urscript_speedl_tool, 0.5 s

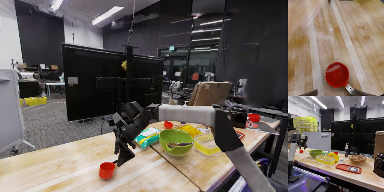R -93 346 431, -70 65 -29, -37 1 93, 73. Camera 422, 1 18 98, 100 -4 0

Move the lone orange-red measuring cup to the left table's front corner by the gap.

speedl(in_tool([0.006, 0.009, 0.072, 0.00, 0.00, 0.00]), a=5)
rq_move(4)
